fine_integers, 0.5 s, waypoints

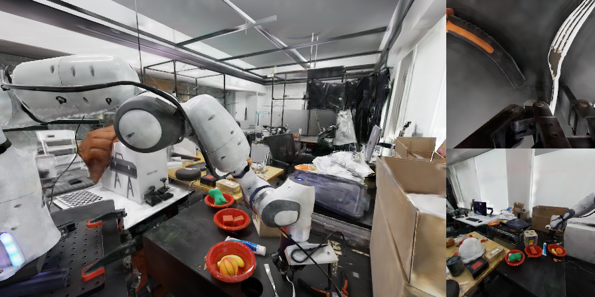R 643 -280 16, -2 2 -100, -87 49 2, 20. Camera 179 -564 558, 56 80 -20, 82 -57 0
64263,-27966,1565,15791,-27124,-410,1963

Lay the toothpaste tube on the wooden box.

64266,-27460,4496,16438,-26692,-529,2009
